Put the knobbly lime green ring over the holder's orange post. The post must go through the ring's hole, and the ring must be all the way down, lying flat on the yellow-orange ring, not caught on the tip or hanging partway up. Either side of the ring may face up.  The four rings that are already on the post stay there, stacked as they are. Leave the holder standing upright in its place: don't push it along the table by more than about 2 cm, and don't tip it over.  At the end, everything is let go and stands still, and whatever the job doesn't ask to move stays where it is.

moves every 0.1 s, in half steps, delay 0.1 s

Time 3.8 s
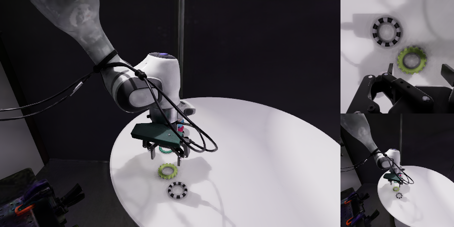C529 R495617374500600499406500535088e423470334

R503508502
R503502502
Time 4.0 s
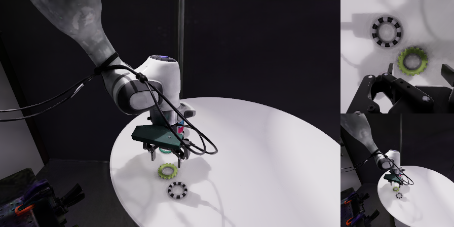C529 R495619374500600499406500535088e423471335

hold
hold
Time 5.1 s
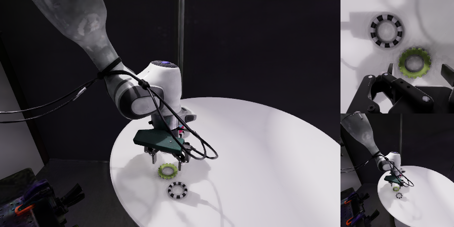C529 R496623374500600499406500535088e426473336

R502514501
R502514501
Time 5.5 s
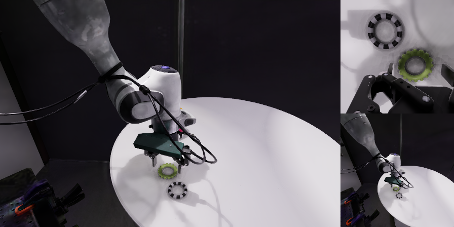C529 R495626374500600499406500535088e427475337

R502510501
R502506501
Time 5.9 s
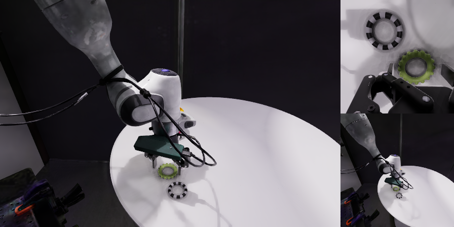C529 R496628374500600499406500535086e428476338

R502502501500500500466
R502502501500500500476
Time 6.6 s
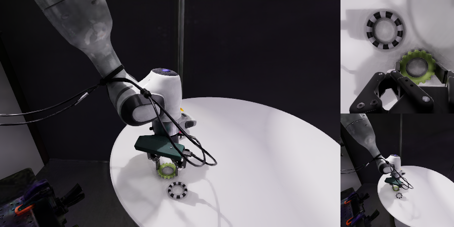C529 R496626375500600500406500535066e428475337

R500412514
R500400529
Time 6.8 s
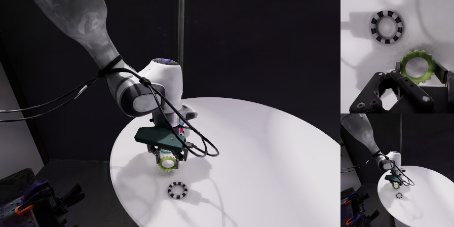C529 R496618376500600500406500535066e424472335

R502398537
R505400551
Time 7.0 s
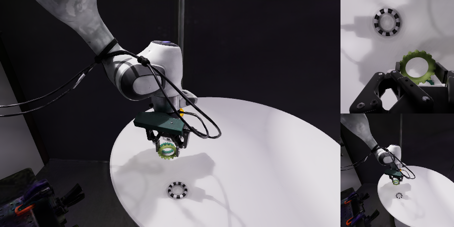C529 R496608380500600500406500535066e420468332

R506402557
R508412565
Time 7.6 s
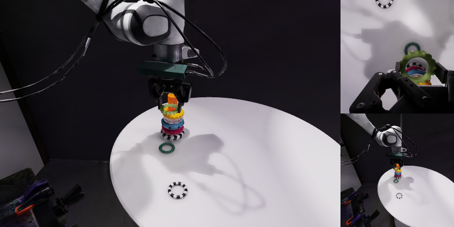C529 R498580402500600500406500535066e414465333

R511470567
R510480557
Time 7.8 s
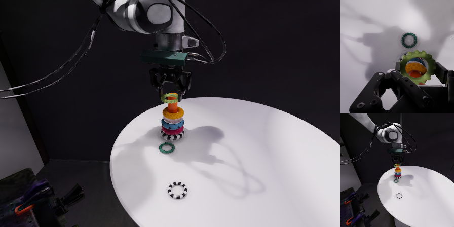C529 R499576410500600500406500535066e415467336

R508482543
R506494535
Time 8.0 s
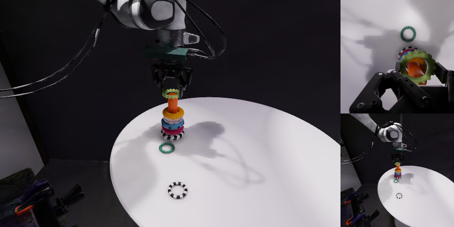C529 R500574416500600500406500535066e417469338

R507504529
R505508532
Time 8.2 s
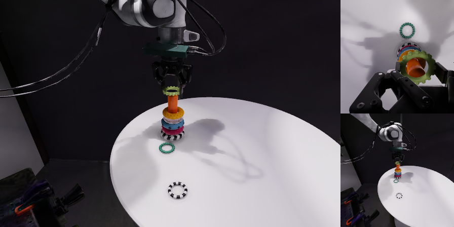C529 R500574419500600500406500535066e418471340

R503502528
R504500519
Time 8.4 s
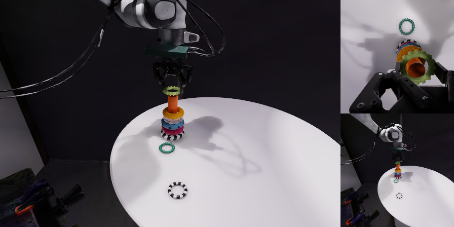C529 R500575423499600500406500535066e419473342

R505500515
R504502512
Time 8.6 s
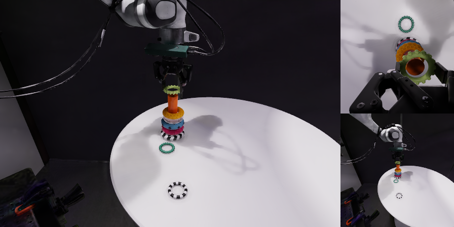C529 R501575425499600500406500535066e420474344

R503500514
R503500514
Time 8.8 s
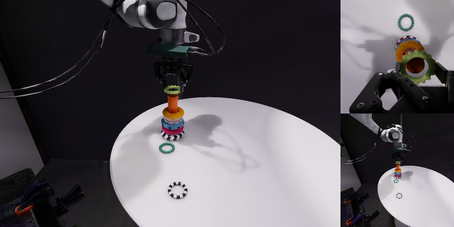C529 R501575426499600500406499535066e420475345

R503500514
R503500507
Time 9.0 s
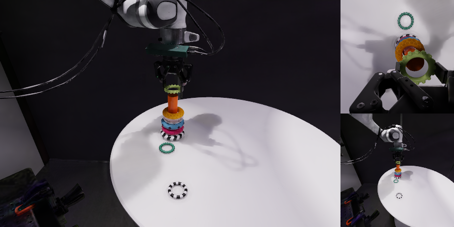C529 R501575428499600500406499535066e421476345

hold
hold
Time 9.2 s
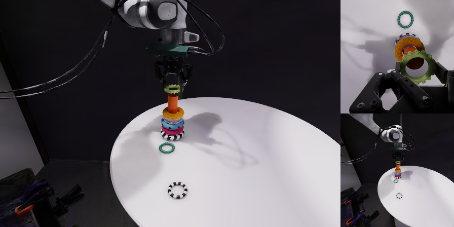C529 R501575429499600500406499535066e421476346

hold
hold
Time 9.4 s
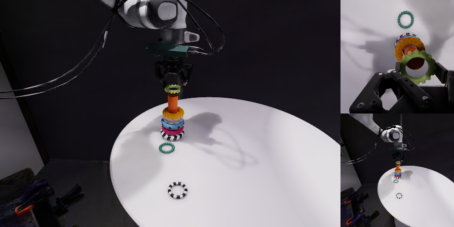C529 R501575429500600500406500535066e421476346

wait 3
R497510498
R496520495
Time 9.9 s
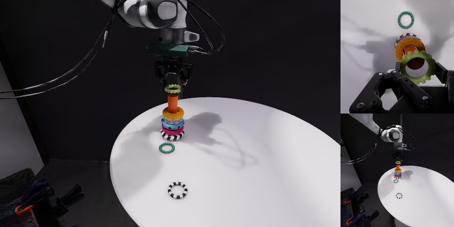C529 R501575428500600499406500535066e421476346

R498526496
R501524498
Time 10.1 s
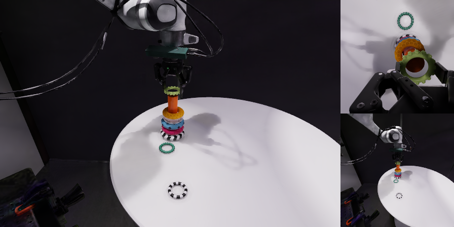C529 R501578428500600499406500535066e421476346

R502522501
R501522503
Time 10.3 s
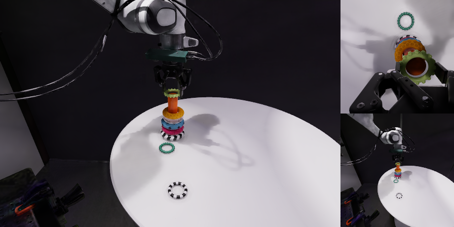C529 R501580428500600499406500535066e421477346

R501530503
R501536503
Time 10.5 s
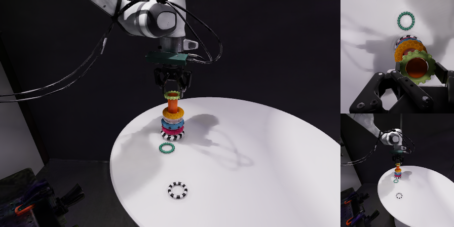C529 R501582428500600499406500535066e422477347

R502540501
R502536501
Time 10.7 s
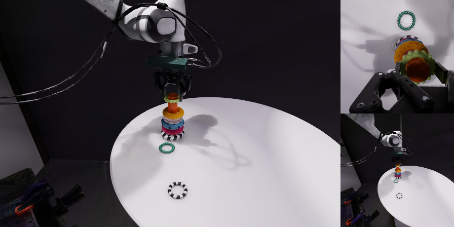C529 R501586428500600499406500535066e422478348

R501528503
R501516503
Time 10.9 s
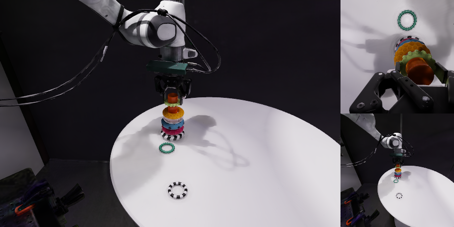C529 R501590428500600499406500535066e423480348

R501514503
R499514502
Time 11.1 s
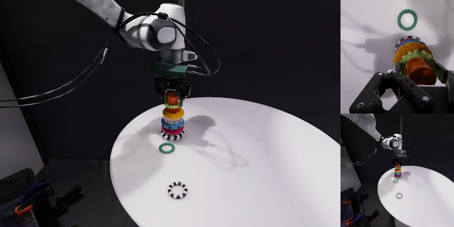C529 R501591428500600499406500535066e423480349

R499518502
R501518503
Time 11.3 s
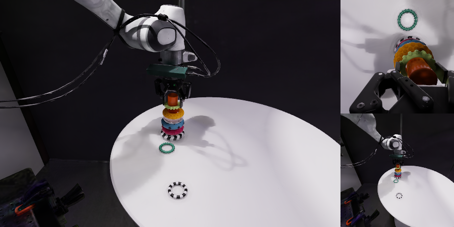C529 R501593428500600499406500535066e423481349

R501510503
R501510503
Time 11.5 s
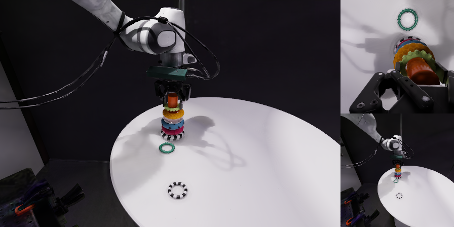C529 R501594428500600499406501535066e424481349

R501512503
R501512503
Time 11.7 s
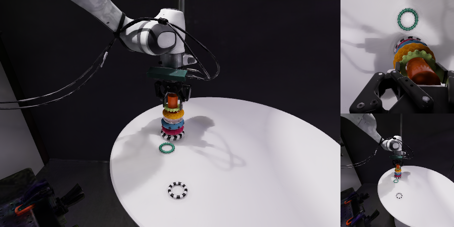C529 R501595428500600499406501535066e424481350

R501506503
hold
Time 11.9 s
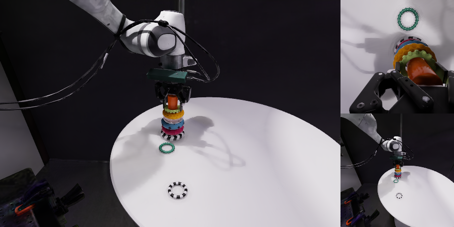C529 R501596428500600499406501535066e424482350

hold
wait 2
R500500500502500501522
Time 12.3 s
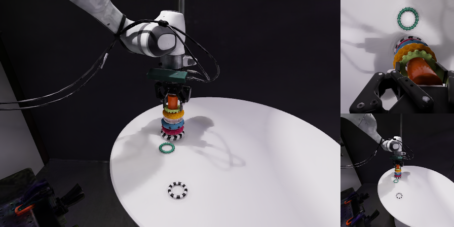C529 R501596428500600499406500535066e424482350

R500500500502500501522
R500484500500500500522
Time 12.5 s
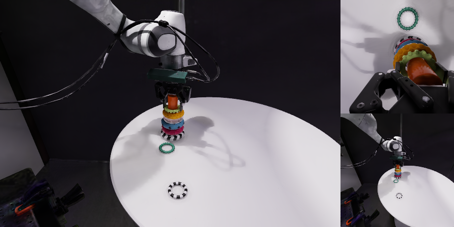C529 R501596428500600499406500535070e424482350

R500470500500500500512
R498430499
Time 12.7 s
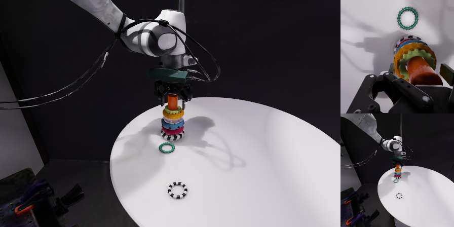C529 R501594428500600500406500535086e424481349

R499404497
R499392497
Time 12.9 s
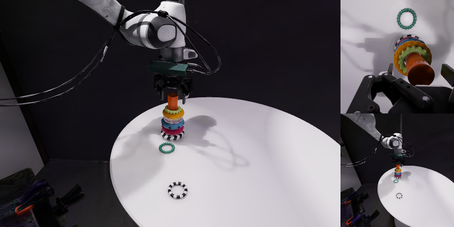C529 R501586428500600500406500535088e422479348

R499400497
R501450498
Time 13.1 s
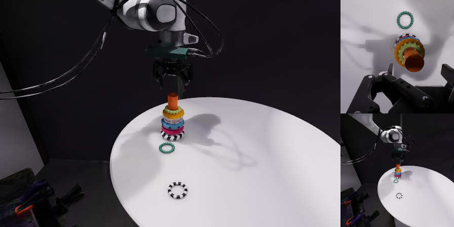C529 R501574428500600500406500535088e420475345

R501488498
R501512498
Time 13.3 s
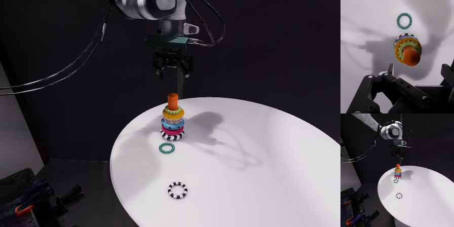C529 R500569428499600500406499535088e420474344

R503506499
R501496498
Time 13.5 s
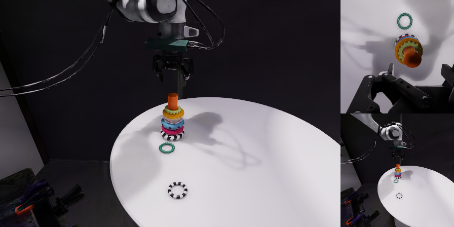C529 R501571428500600500406500535088e420475345

R501496498
hold
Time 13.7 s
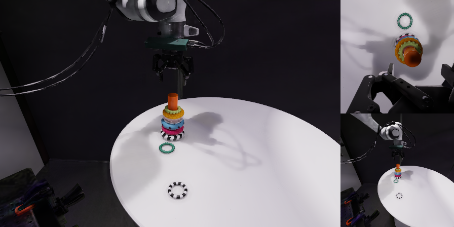C529 R501570428500600500406500535088e420475344

hold
hold
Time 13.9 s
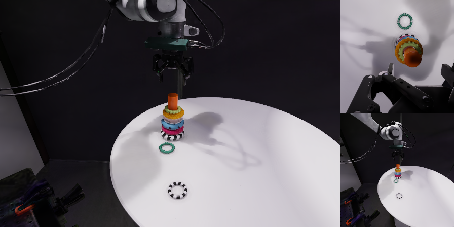C529 R501571428500600500406500535088e420475344

hold
hold
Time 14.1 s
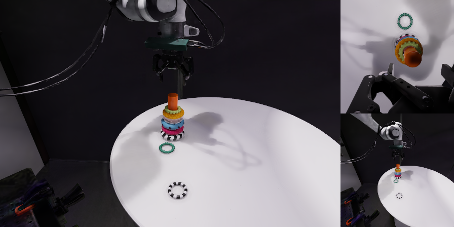C529 R501571428500600500406500535088e420475344

hold
hold
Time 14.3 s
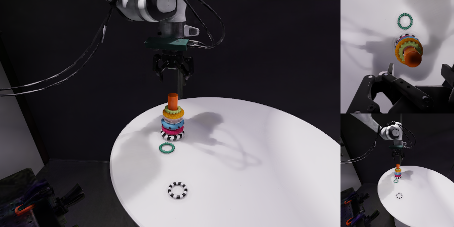C529 R501571428500600500406500535088e420475344

hold
hold
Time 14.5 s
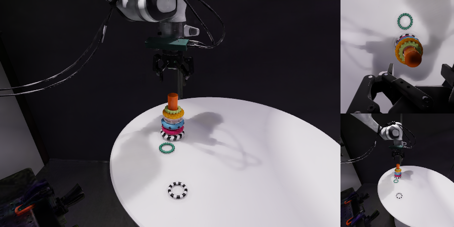C529 R501571428500600500406500535088e420475344

hold
hold
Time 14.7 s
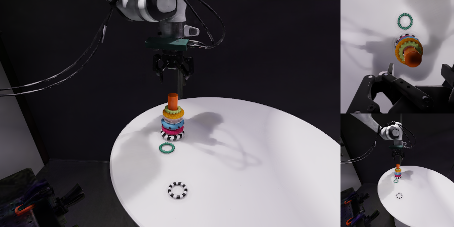C529 R501571428500600500406500535088e420475344

hold
hold
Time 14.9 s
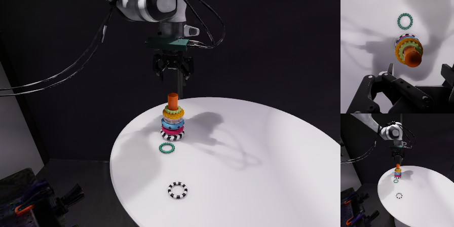C529 R501571428500600500406500535088e420475344

done
